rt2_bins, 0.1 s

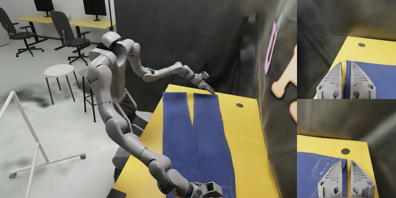R 502 -476 43, 80 18 -58, 22 -98 0, 34. L 397 537 43, 80 17 -57, 21 -98 0, 35. Base. Camera 282 -937 894, -26 78 -56, 95 32 0

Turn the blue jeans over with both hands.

0 130 128 128 128 128 128 178 129 128 127 128 128 128 178 128 128 128
